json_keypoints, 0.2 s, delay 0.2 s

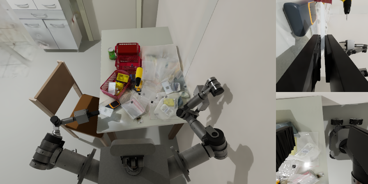R 340 -443 229, -5 1 -100, -100 1 5, 72. L 390 279 79, 31 -94 -11, 3 -11 99, 5. Camera -148 -11 1242, 53 -3 -85, -4 -100 1
{"right": {"points": [345.7, -443.4, 349.1, 385.9, -443.0, 227.1, 294.2, -442.1, 231.4]}, "left": {"points": [353.3, 392.6, 93.3, 390.9, 278.0, 91.9, 390.1, 280.8, 67.0]}}

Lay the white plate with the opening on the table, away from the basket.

{"right": {"points": [345.6, -443.1, 349.1, 385.8, -442.9, 227.1, 294.2, -441.9, 231.4]}, "left": {"points": [254.6, 424.0, 40.6, 310.9, 317.8, 49.3, 310.7, 318.1, 27.5]}}
